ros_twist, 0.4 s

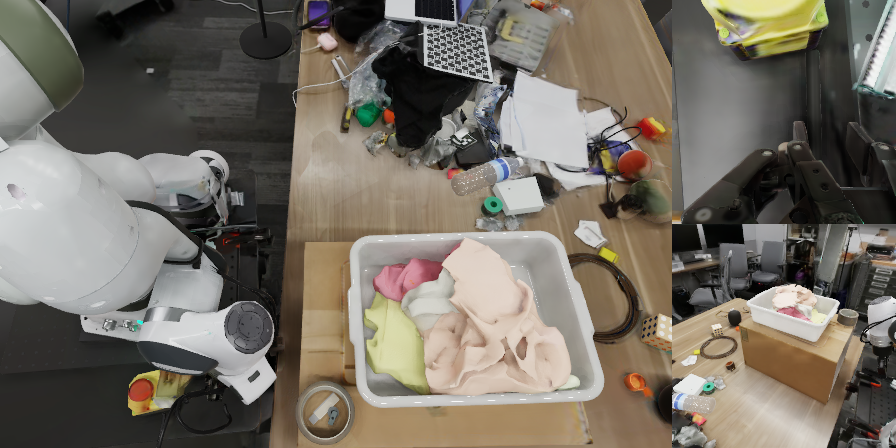R 128 -150 114, -34 0 -94, 1 100 0, 30. Camera 357 -295 1008, 3 46 -89, 100 -4 1

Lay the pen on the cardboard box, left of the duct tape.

twist: {linear: {x: 0.000, y: 0.000, z: -0.001}, angular: {x: 0.00, y: 0.00, z: 0.02}}
gripper: {position: 0.000}
